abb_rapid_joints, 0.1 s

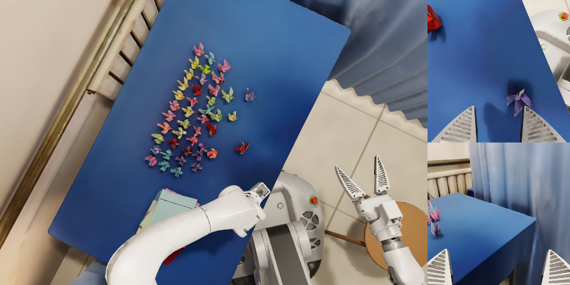R joints -129 3 8 -164 4 -18 7, 336 -249 210, 93 2 -38, 3 -100 0, 119. L joints -61 46 126 -134 -129 59 39, 290 143 104, -1 1 -100, -89 -46 0, 59. Camera 444 184 1269, 5 0 -100, -21 -98 -1
T_ROB_R: MoveAbsJ [-128.8,3.1,7.8,-164.4,4.4,-17.7,6.9], vmax, fine, tool0;
T_ROB_R: g_MoveTo 119.0;
T_ROB_L: MoveAbsJ [-60.8,46.5,126.2,-133.6,-129.4,58.8,38.6], vmax, fine, tool0;
T_ROB_L: g_MoveTo 58.9;

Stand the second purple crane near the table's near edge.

T_ROB_L: MoveAbsJ [-63.5,49.2,129.8,-121.6,-131.0,59.7,34.3], vmax, fine, tool0;
T_ROB_L: g_MoveTo 60.1;
